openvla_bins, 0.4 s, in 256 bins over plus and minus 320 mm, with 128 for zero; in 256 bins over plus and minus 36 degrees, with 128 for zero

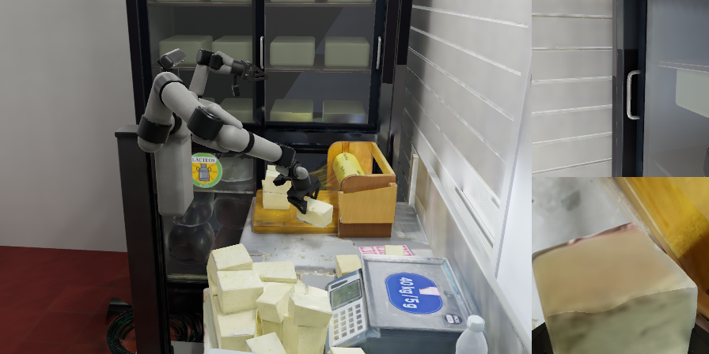R 143 94 1816, 27 74 61, 57 -63 52, 62. L -13 -412 2190, 93 19 32, -24 -33 91, 89. Camera 857, 0 -94 -34

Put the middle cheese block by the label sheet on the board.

91 124 171 136 38 91 125 128 128 128 128 128 128 252
